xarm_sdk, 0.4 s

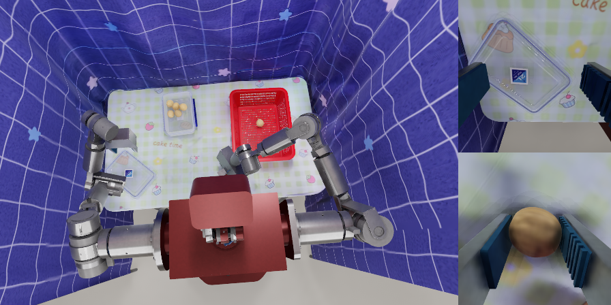R 263 -1 20, -8 26 -96, 87 48 6, 36. L 365 396 171, -1 2 -100, 0 -100 -2, 74. Camera -12 -17 1224, 30 -1 -95, -7 -100 -1
right.set_servo_cartesian([263.3, -1.2, 19.7, 176.5, -15.1, 119.8])
right.set_gripper_position(410)
left.set_servo_cartesian([364.8, 396.2, 170.7, -178.9, 0.3, -0.1])
left.set_gripper_position(850)

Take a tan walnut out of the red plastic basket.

right.set_servo_cartesian([263.4, -1.1, 19.7, 176.5, -15.1, 119.8])
right.set_gripper_position(669)
left.set_servo_cartesian([364.7, 396.3, 170.6, -178.9, 0.4, -0.1])
